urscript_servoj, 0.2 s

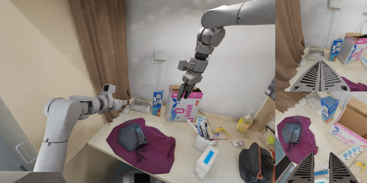R joints 37 -39 -120 -72 102 -79 16, 328 -241 309, 13 12 -99, 49 -87 -4, 51. L joints 79 10 -1 -137 -17 79 -13, 359 101 260, 79 -41 -46, -40 -91 12, 0. Base. Camera -239 24 647, 89 0 -46, 0 -100 0
servoj([0.6408, -0.6731, -2.0921, -1.2497, 1.7887, -1.3849, 0.2707]) # right
rq_move(147) # right
servoj([1.3772, 0.1699, -0.0102, -2.3861, -0.2987, 1.3855, -0.2294]) # left
rq_move(255) # left
set_base([0.000, 0.000, 0.0000])

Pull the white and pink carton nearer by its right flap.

servoj([0.6526, -0.6346, -2.1625, -1.0654, 1.9448, -1.3848, 0.1378]) # right
rq_move(148) # right
set_base([0.000, 0.000, -0.0004])
